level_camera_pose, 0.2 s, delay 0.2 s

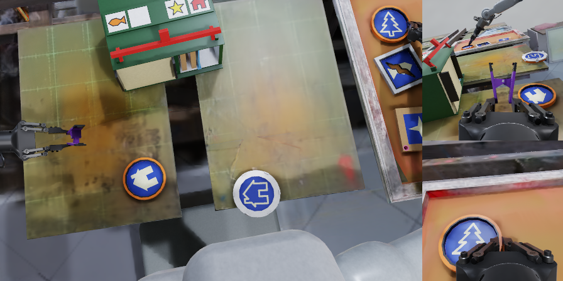R 564 1137 624, -3 71 71, 100 0 4, 9. L -338 1024 257, 91 38 14, 9 17 -98, 30. Camera 1153, 0 97 24, 100 0 0
R641784406497571571600500504009 L416756314591538514509517402030

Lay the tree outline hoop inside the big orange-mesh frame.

R641785406497571571600500504000 L416756314591538514509517402000
